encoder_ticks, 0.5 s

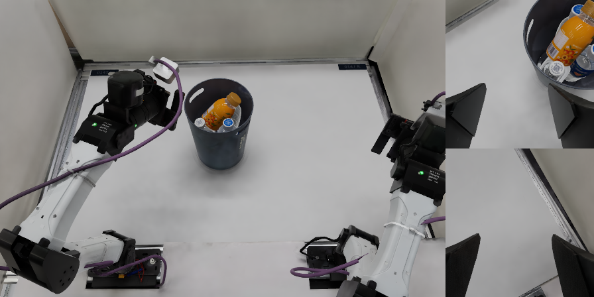R joints -28 44 56 -45 0 1, 215 -417 258, 74 -39 -54, -47 -88 -1, 85. L joints -23 67 72 -32 2 10, 328 168 307, 81 -37 -46, -47 -87 -14, 78. Camera -198 19 960, 51 1 -86, -1 -100 -2
1731,2550,2687,1537,2044,2055,85,1788,2815,2870,1681,2066,2160,78

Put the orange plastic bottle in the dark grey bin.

1731,2550,2687,1537,2044,2055,86,1818,2761,2792,1752,2080,2136,86
